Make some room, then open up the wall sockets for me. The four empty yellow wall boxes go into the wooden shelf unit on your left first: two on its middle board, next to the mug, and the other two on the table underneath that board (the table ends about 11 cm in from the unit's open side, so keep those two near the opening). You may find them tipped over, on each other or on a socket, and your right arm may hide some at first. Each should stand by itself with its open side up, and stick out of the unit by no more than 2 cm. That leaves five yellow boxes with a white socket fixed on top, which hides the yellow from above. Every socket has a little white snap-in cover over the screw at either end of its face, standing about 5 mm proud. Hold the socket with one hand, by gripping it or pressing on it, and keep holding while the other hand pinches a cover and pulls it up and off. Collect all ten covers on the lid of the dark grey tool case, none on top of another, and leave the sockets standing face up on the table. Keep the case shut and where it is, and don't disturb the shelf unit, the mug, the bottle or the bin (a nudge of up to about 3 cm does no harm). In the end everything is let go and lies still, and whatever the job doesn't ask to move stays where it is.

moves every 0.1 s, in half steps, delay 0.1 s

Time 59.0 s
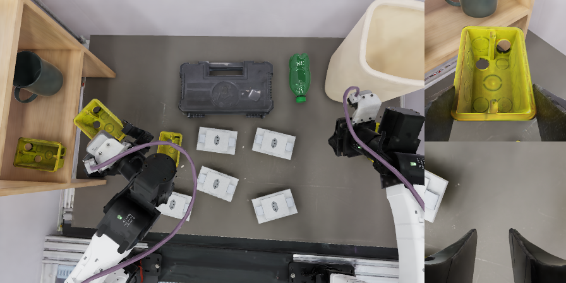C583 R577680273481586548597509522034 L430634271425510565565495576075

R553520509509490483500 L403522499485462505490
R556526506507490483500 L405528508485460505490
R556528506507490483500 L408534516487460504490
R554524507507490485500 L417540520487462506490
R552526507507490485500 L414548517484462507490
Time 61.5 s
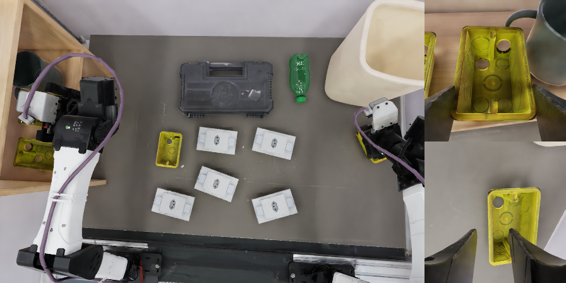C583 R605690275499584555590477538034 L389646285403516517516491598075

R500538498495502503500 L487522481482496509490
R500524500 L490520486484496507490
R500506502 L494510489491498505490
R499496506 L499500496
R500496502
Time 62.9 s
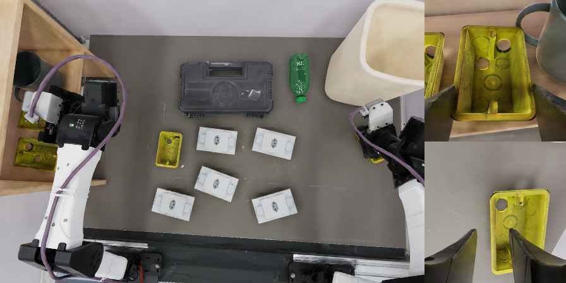C583 R605695275498585553590478537034 L387648282402513514514499599075

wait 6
R504522503500498502500 L500500500500500500514
R511546506499498504500 L500500500500500500510
R513560506 L500500500500500500509
R514572511
R510562512 L527494499500508500500
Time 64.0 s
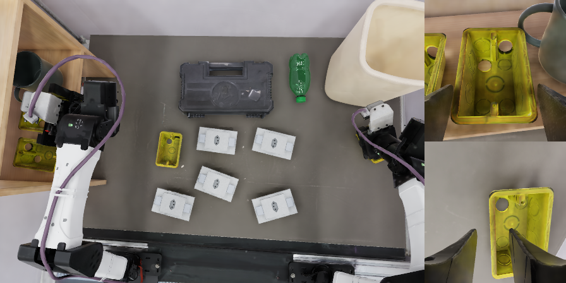C583 R607699274497585552591481537034 L386649282402513513513499599085

R507548518 L551490497500514500500
R507528518505496497500 L579486490500522502500
R505518517505496497500 L597482481498530502500
R504512513505496497500 L583480476500526502500
R502512511 L576476471503526505500
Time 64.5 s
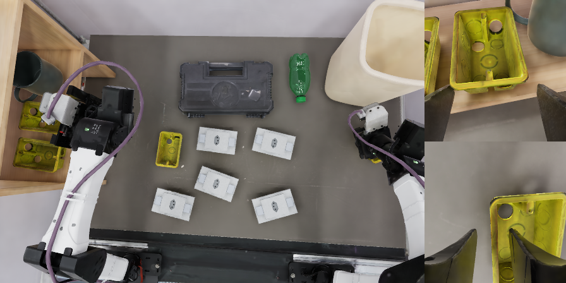C583 R607705275497585552591482536034 L397650282404514523523503597085

R503514509 L578480475503528505500
R503512507 L565490477501524506500
R501512506500496498466 L576490481503528507504
R500510502500496500466 L580492482503528507500
R500506502500498500478 L568494482503524507500
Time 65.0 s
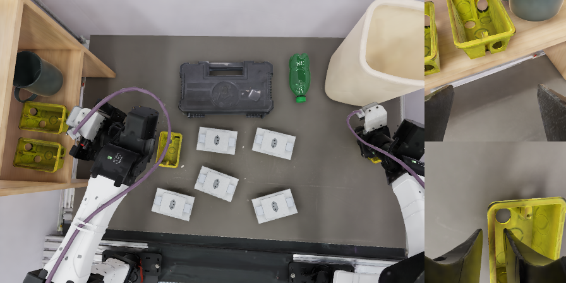C583 R608706276497585553591480537014 L410650277409513538539506592086

R500504500498498500495 L574492483503526507500
R500504498498500500495 L577496479503528507500
R500502498498500502495 L565496479503524505500
R500502498 L573494478503526505500
L577492479505528505500
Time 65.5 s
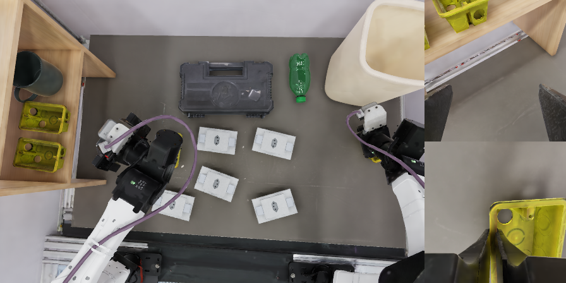C583 R608707276497585553590480538006 L425652273417511554555510583088

L567498477503524505500
L573498476503528505500
L579492478504528503500
L565496477504524503500
R498474498500502502495 L574494474502526502500
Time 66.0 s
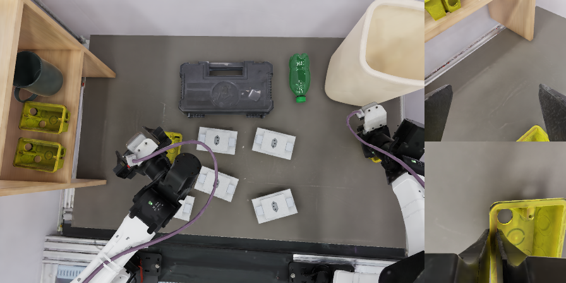C583 R608706277497585553590480538006 L438654270427508568568514572088

R495446495499504504494 L576498473502528502500
R495438495500506502494 L566500473502526502500
R479416494501512504494 L566500473502526502500
R465398494505516505494 L563498475502526502500
R451382491507520505494 L567496475502526500500
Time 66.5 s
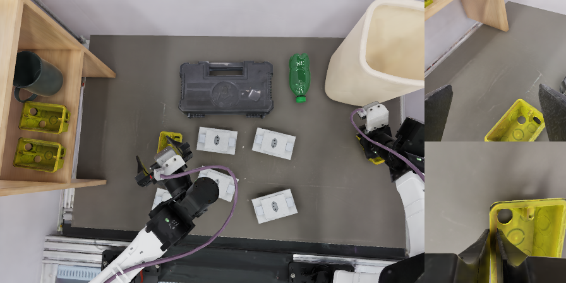C583 R607705274494587548592486537006 L452656265439507579578518560088

R435376488509524504494 L572498472500528500500
R425382487511526504494 L576498471500530500500
R420398480509528504494 L574502473498530502500
R419416475507530505494 L576506473498532502500
R418428471507532505494 L578510473495532503500
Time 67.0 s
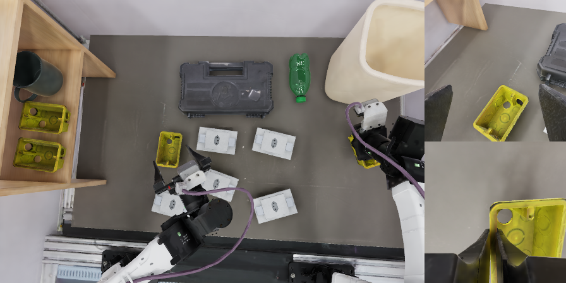C583 R593692272493587549596492528006 L464656261451506587586521547088

R418436469507532505494 L580514474495534503500
R416442471505532505494 L584518474495536503500
R417448473505534505494 L585522477493536505500
R419450477505534505494 L587524477493536507500
R419446486505534505494 L588524475493536507500
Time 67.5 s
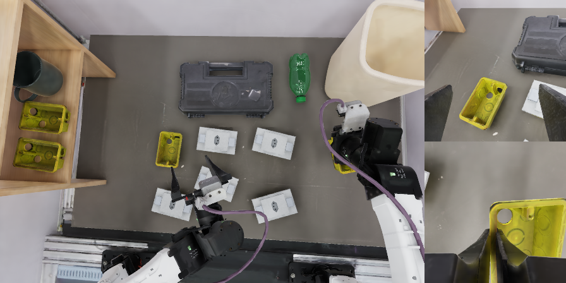C583 R573686268494588547599499516006 L478657255466507594592524531088

R420440494507536505494 L590520473493538505500
R420432504511536506494 L592514474495538503500
R422428519513536506494 L594512474496538501500
R423438523511536506494 L596510474496538501500
R424448525507536505494 L598506475496538501500
